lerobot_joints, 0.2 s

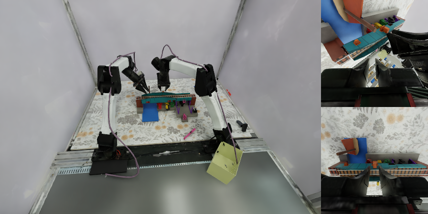R joints 39 128 123 -62 18 35, 408 -11 140, 49 1 -87, 0 -100 -1, 28. L joints -11 130 120 -81 45 -13, 372 106 158, -14 -69 -71, 9 -73 68, 21. Camera -381 67 707, 73 -6 -69, -8 -100 0
{"right_j1.pos": 38.6, "right_j2.pos": 128.3, "right_j3.pos": 123.5, "right_j4.pos": -61.9, "right_j5.pos": 18.0, "right_j6.pos": 35.2, "right_grip.pos": 32, "left_j1.pos": -11.3, "left_j2.pos": 129.5, "left_j3.pos": 119.9, "left_j4.pos": -81.1, "left_j5.pos": 44.9, "left_j6.pos": -12.9, "left_grip.pos": 24}

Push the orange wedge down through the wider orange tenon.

{"right_j1.pos": 38.6, "right_j2.pos": 129.1, "right_j3.pos": 123.8, "right_j4.pos": -62.7, "right_j5.pos": 17.9, "right_j6.pos": 35.2, "right_grip.pos": 32, "left_j1.pos": -11.3, "left_j2.pos": 129.5, "left_j3.pos": 119.9, "left_j4.pos": -81.1, "left_j5.pos": 44.9, "left_j6.pos": -12.9, "left_grip.pos": 25}
